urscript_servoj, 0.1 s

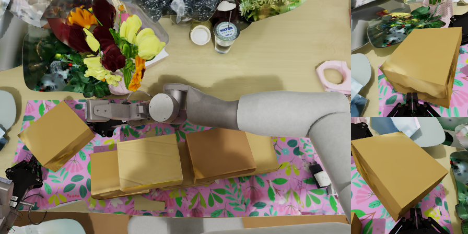R joints 67 6 -106 -66 54 2 11, 431 235 48, 17 84 -51, 98 -8 18, 1. L joints -47 91 115 -104 -45 -41 20, 354 381 54, 88 -33 -33, -42 -88 -23, 2. Camera 118 49 823, 36 -6 -93, -16 -99 0
servoj([1.1636, 0.1025, -1.8465, -1.1444, 0.9382, 0.0369, 0.1928]) # right
rq_move(250) # right
servoj([-0.8228, 1.5928, 2.0074, -1.8130, -0.7921, -0.7206, 0.3553]) # left
rq_move(249) # left

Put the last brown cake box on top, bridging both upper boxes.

servoj([1.2034, 0.1547, -1.8201, -1.3483, 0.9689, 0.1447, 0.0868]) # right
rq_move(245) # right
servoj([-0.8328, 1.7282, 1.9854, -1.8895, -0.7800, -0.7452, 0.2479]) # left
rq_move(246) # left
